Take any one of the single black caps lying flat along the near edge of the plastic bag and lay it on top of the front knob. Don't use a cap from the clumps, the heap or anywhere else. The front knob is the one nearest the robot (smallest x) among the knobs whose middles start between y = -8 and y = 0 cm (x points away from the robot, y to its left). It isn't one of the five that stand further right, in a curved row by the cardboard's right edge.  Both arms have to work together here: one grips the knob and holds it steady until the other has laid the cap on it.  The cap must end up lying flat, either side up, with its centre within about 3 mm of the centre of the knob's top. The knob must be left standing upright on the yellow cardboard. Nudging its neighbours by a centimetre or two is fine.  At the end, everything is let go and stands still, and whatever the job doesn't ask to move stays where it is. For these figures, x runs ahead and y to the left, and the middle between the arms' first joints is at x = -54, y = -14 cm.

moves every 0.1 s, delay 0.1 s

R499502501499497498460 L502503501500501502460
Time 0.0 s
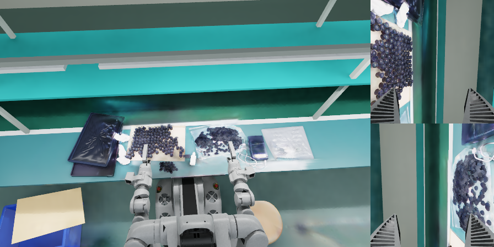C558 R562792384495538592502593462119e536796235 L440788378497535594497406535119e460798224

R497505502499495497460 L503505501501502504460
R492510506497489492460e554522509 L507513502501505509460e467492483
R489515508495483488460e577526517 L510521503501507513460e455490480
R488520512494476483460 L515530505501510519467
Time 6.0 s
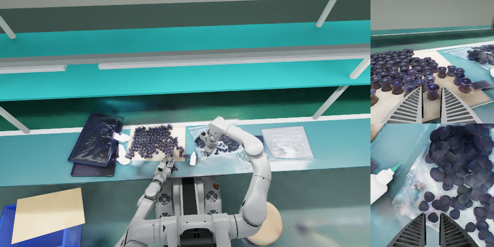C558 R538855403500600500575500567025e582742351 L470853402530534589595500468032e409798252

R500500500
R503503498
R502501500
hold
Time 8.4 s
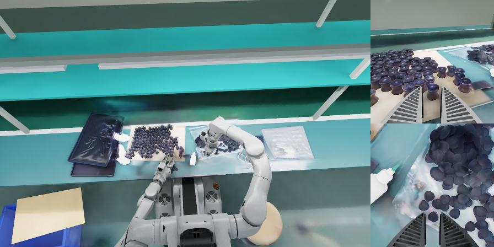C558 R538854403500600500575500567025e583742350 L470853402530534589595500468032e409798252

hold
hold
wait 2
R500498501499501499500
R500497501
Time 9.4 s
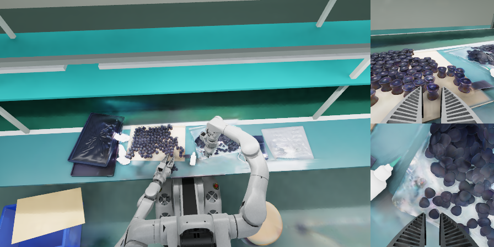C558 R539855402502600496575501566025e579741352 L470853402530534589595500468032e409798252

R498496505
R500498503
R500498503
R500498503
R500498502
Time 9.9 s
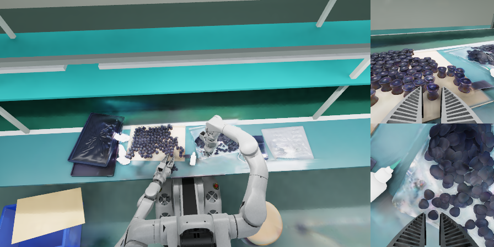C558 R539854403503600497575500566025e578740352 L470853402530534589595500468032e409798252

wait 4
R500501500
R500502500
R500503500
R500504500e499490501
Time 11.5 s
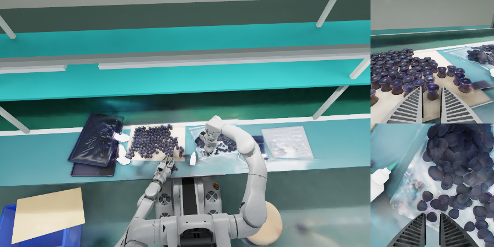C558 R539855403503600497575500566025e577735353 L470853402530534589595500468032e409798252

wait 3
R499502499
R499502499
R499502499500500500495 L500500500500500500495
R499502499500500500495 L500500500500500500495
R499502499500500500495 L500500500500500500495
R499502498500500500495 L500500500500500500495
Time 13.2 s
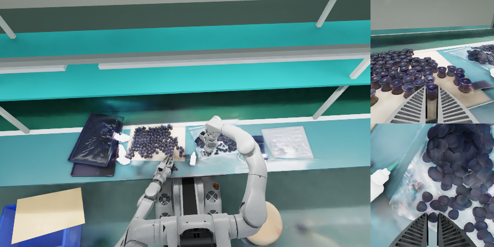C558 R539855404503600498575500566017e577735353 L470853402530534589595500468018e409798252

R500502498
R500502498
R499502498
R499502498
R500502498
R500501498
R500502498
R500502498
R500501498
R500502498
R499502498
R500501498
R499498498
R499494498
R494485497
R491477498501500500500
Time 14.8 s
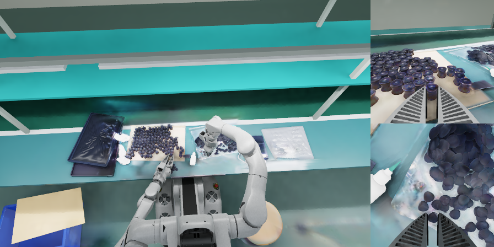C558 R538854403502600497575500566017e577734353 L470853402530534589595500468018e409798252

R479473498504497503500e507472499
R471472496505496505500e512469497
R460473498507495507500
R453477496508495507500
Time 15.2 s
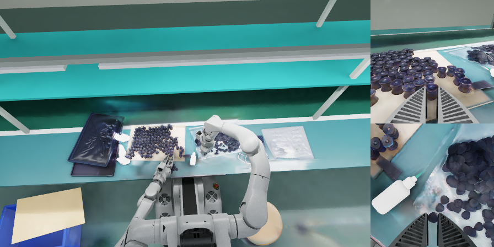C558 R528845400497600501572501569017e579726352 L470853402530534589595500468018e409798252

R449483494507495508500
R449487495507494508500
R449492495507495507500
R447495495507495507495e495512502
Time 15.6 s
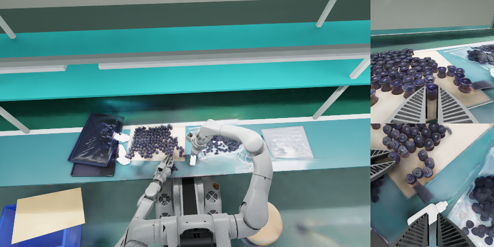C558 R508840398486598511567501574014e580723352 L470853402530534589595500468018e409798252

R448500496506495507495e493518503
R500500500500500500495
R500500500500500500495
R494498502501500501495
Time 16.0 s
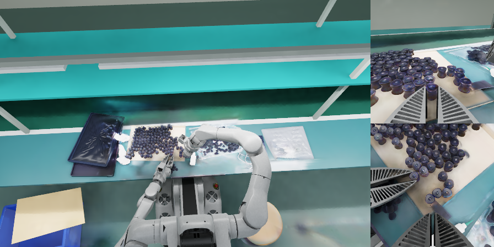C558 R496839398480597516564501577002e578726353 L470853402530534589595500468018e409798252

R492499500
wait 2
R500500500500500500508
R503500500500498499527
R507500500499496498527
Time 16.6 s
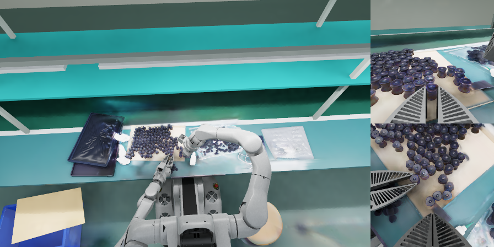C558 R494838398479596516564501577000e578726353 L470853402530534589595500468018e409798252

R516500500498491495516
R525499502497487492500
R535499502496482489500
R541499502496479487500
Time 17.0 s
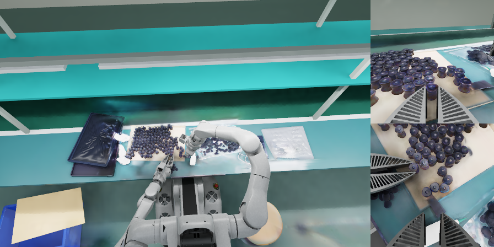C558 R501839398485598510550499587026e575724353 L470853402530534589595500468018e409798252

R542502501495478486500
R539504502495478487500
R529509503496481489500
R521514503497483491500
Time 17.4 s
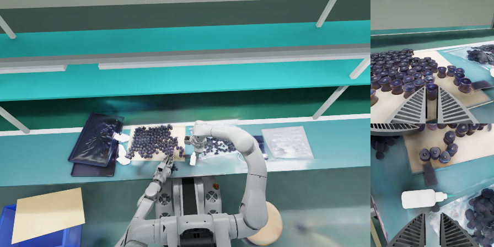C558 R517841398501600502524498597026e571721353 L470853402530534589595500468018e409798252

R511516502498490495500
R504516500499497499500
R503513499
R503510500
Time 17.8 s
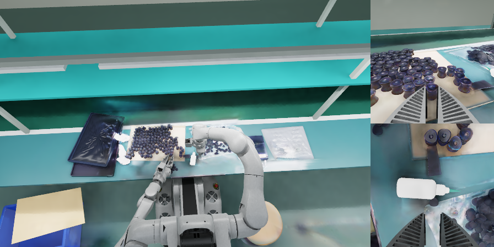C558 R522848399508600499509500600026e567723354 L470853402530534589595500468018e409798252

R503505502
R503502502
R502500502
R502501501
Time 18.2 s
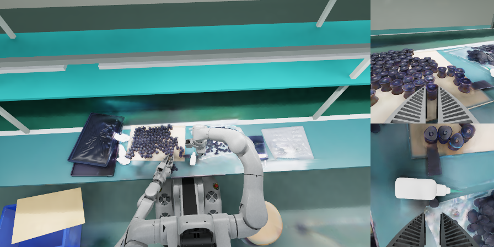C558 R523849399508600499509500600026e567724354 L470853402530534589595500468018e409798252

R502501501
R502500501
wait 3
R497502501500495501500
R493503501500490503500
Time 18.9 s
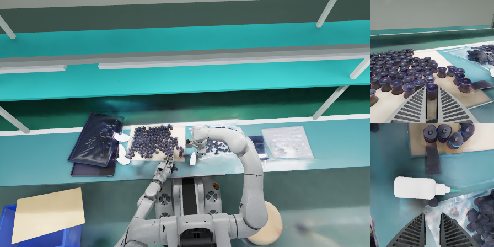C558 R523850400508600500508500600026e567724354 L470853402530534589595500468018e409798252

R489505499500486505500
R489505501500484506500
R492506500499488505500
R494506499499494503500
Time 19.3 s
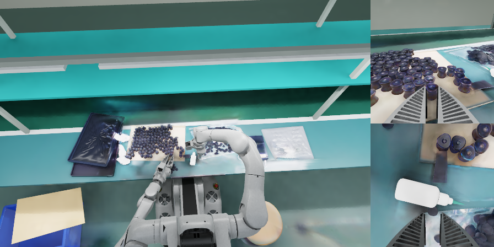C558 R520852400502600501488499599026e570724354 L470853402530534589595500468018e409798252

R497506499
R499506498
R500505498
R500504499
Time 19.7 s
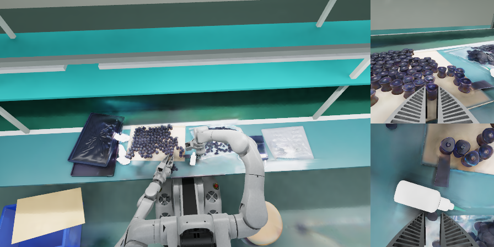C558 R518854400500600501485499599026e571725354 L470853402530534589595500468018e409798252

R500503500
R499503500
R499503500
R500503500
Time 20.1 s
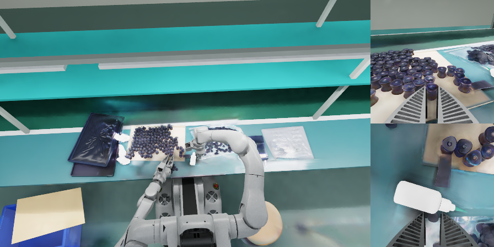C558 R518855400500600500485500599026e570726354 L470853402530534589595500468018e409798252

R500502500
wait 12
R500502500
R500503500
R500503500500500500495
R500502500500500500495
R500501500500499500495
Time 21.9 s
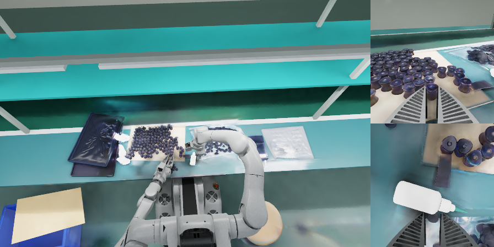C558 R518855400500600500485500599024e570726354 L470853402530534589595500468018e409798252

R500500500501500500495
R500500499500500500495
R500500499500500500495
R500500500500500500495
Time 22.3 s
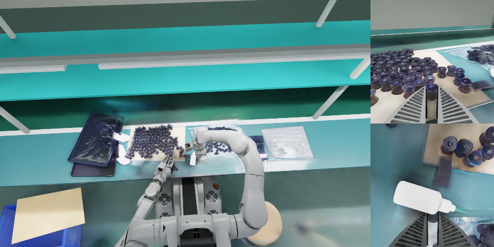C558 R518855400500600501484499599017e570726354 L470853402530534589595500468018e409798252

R500500500500500500495
R500500499500500500495
R500500500500500500508
hold
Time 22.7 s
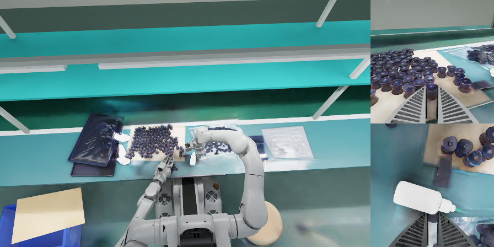C558 R518855400500600501484499599016e570726354 L470853402530534589595500468018e409798252

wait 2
R500497500
R501495500
R502492500
R504490500
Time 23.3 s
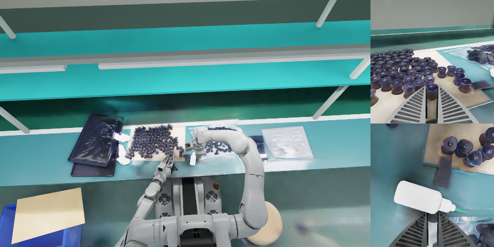C558 R519855400500600501484499599017e571725354 L470853402530534589595500468018e409798252

R504487500
R504485500
R503486501
R503488501
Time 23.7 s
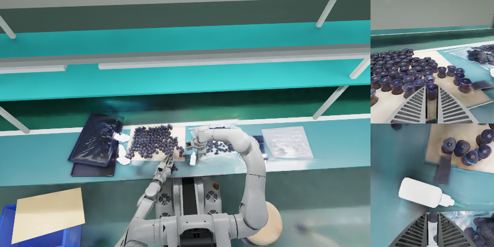C558 R520851400500600501484499599017e572722353 L470853402530534589595500468018e409798252

R502492500
R501496500
R501498500
R501498499
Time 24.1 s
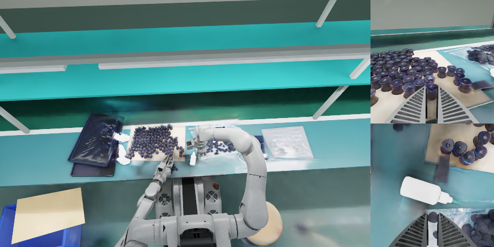C558 R520848400500600501484499599017e573720353 L470853402530534589595500468018e409798252

hold
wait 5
R499497500
R499494500
R495489499500502501500
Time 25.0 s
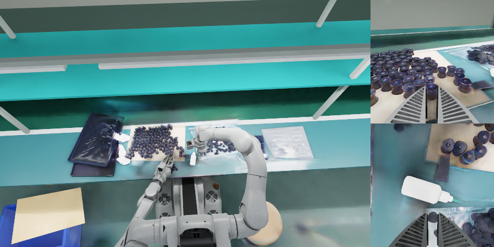C558 R521847400500600500485500599017e573719353 L470853402530534589595500468018e409798252

R491484499501503502500
R481482498502509505500
R473482497503515507500
R467487496503519509500
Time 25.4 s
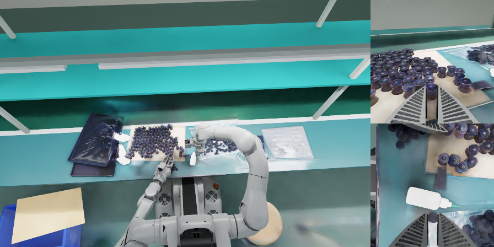C558 R514841398495600501495498600017e574717352 L470853402530534589595500468018e409798252

R463491496503521509500
R463500494502522509500
R462505493502521509500e503532503
R463509495502521509500e503536502
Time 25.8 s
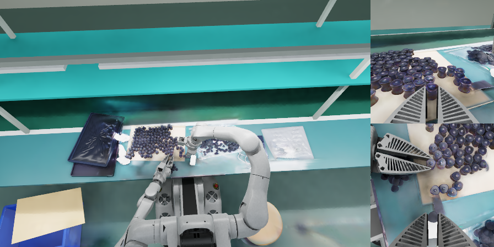C558 R497836397482598510526495597017e575721353 L470853402530534589595500468018e409798252

R466514495501521509500
R468514499501518508500
R469513503501516508500
R475511505501511506500
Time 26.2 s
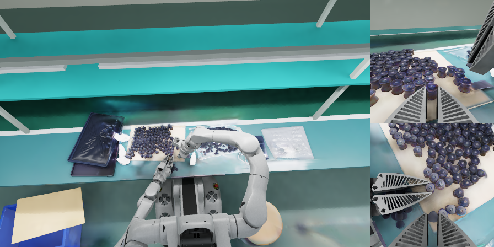C558 R483840396474595518552498586017e575732353 L470853402530534589595500468018e409798252

R481510506501507504500
R487507505501504502500
R492506504
R495503503
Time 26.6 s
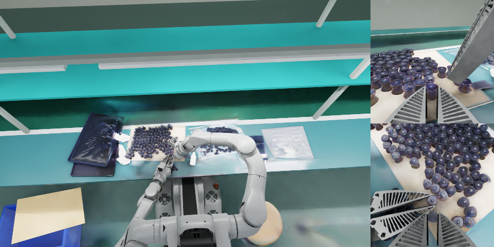C558 R477843398472594521559499581017e572736353 L470853402530534589595500468018e409798252

R497502502
R498501501
R498501501
R498501501
R498501501
R498500501
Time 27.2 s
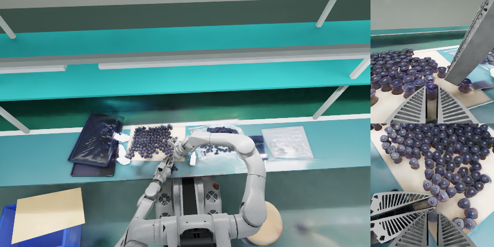C558 R477843398472593522560500580017e572737354 L470853402530534589595500468018e409798252

hold
hold
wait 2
R498501503
R495501505
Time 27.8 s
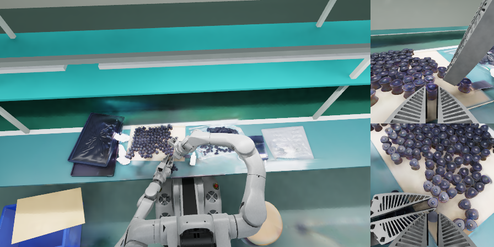C558 R476843399472593522560499580017e571737354 L470853402530534589595500468018e409798252

R492502504500501500500
R490503504499502500500
R490505504
R491506504
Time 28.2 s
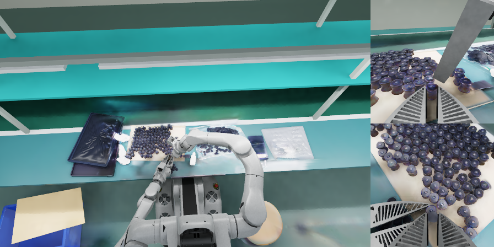C558 R473844402472593523561499579017e567738354 L470853402530534589595500468018e409798252

R494508501
R497509500
R499508498
R501508498
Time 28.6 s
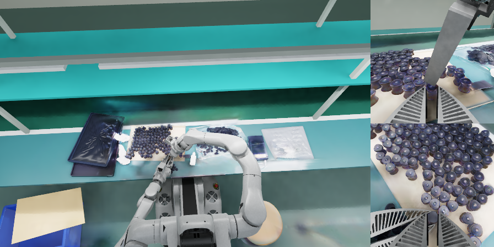C558 R470846403472593523562500579017e564740354 L470853402530534589595500468018e409798252

R501506498
R501505498
R501505499
R501504499
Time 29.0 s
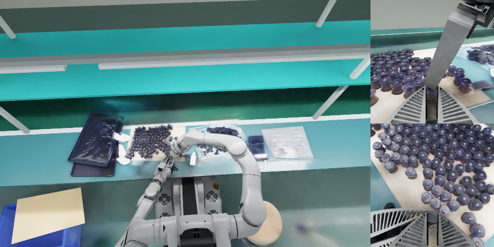C558 R470848403472593522561500579017e564741354 L470853402530534589595500468018e409798252

R501503498
R501502499
R502502499
R502502498
R502502498
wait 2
